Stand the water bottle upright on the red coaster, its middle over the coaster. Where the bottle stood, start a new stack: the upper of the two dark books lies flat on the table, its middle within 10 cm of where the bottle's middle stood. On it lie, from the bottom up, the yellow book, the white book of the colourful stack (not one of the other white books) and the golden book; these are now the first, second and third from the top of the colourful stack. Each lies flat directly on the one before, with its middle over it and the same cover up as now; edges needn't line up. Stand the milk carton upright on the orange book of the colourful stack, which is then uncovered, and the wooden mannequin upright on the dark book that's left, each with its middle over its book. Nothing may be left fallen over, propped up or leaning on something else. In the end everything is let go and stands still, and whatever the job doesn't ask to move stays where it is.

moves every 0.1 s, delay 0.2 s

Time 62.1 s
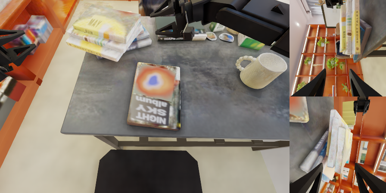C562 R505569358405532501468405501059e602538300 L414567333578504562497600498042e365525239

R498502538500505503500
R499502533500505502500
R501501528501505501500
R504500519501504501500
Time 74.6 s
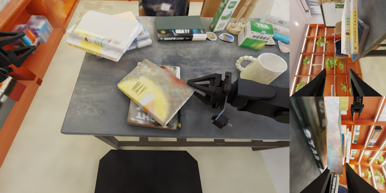C562 R531584305408516535485401506045e633530271 L414567332578505562496600497042e365525238

R500499501500500500506
hold
hold
hold
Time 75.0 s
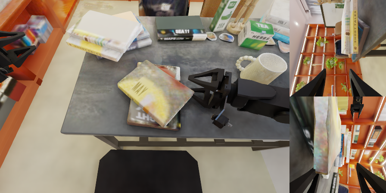C562 R531584305408516535485401507064e633530271 L414567332578505562496600497042e365525238

R498506502497500493500
R495511503495500486500
R491506502495499484500
R489506497493498484500
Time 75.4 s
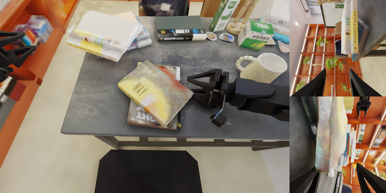C562 R532588308411529536473404511064e632528272 L414567332578505562496600497042e365525238

R493503497494497485500e496491507
R498500498494498485500e497490505
R509496504497500491500
R518495505500498496500
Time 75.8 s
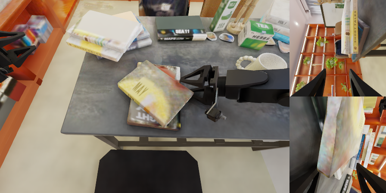C562 R531591308421553530451416521064e631522275 L414567332578505562496600497042e365525238

R528494507
R535490510500503498500
R519487522502505501500
R500486530502505503500
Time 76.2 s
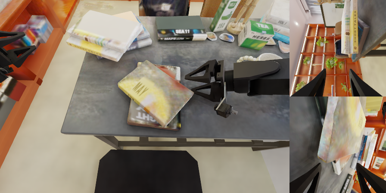C562 R536587309421555526449417520064e633519272 L414567332578505562496600497042e365525239

R490487528502503503500
R484486530504503504500
R483489531503504505500
R481492531502504504500
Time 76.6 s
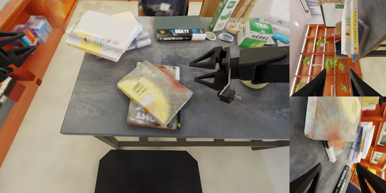C562 R535581319420550533454414521064e632517274 L414567332578505562496600497042e365525238

R481495531502505504500
R481496531503505505500
R482499531502505505500
R482504530501506505500
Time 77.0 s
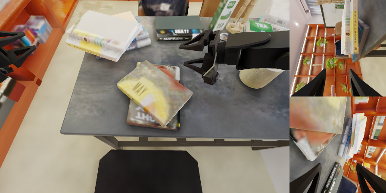C562 R527576332419542540461409518064e626518282 L414567332578505562496600497042e365525238

R482503531502507505500
R482503530501506505500
R482503530502506505500
R482504532503506505500
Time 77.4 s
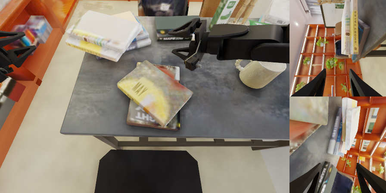C562 R518575343419535547470406517064e618522290 L414567332578505562496600497042e365525238

R481506530502506505500
R483506530502506505500
R485505526502504505500
R490506523501504504500
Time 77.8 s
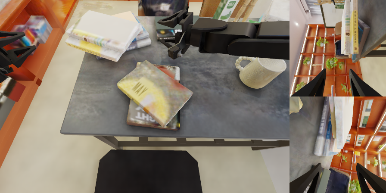C562 R510573355420525554479403513064e610527297 L414567332578505562496600497042e365525238

R493506519501503503500
R497507511500502502500
R497507509500502502500
R497506509500501502500
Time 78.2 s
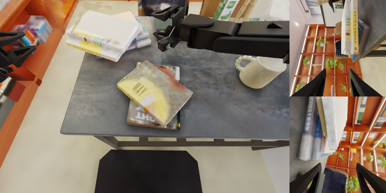C562 R506573363421519558484402511064e604530301 L414567332578505562496600497042e365525238

R495506509500500502500
R496506508501500502500
R498507507500500502500
R498508506500500501500
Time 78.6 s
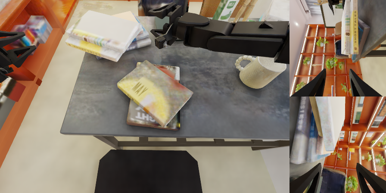C562 R504572365420516558487401509064e602532302 L414567332578505562496600497042e365525238

R498506507501501502500
R498506505
R499508502
R501508500
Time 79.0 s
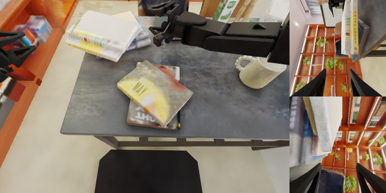C562 R502572368419512558490401507064e600533303 L414567332578505562496600497042e365525238

R501507500
R501507500
R501507499
R501505499
R500502500
